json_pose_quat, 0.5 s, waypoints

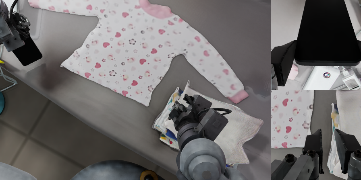R 364 38 150, 46 31 -83, 0 -94 -35, 17. L 315 551 163, 2 5 -100, -84 54 1, 70. Camera 152 65 1149, 19 10 -98, 47 -88 0
{"right": {"position": [0.364, 0.038, 0.150], "rotation": [0.174, -0.955, 0.040, -0.234], "gripper": 0.017}, "left": {"position": [0.315, 0.551, 0.163], "rotation": [0.023, -0.478, 0.878, 0.017], "gripper": 0.070}}

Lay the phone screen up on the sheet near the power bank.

{"right": {"position": [0.366, 0.037, 0.153], "rotation": [0.172, -0.955, 0.041, -0.237], "gripper": 0.018}, "left": {"position": [0.314, 0.541, 0.155], "rotation": [0.237, -0.372, 0.892, 0.097], "gripper": 0.054}}
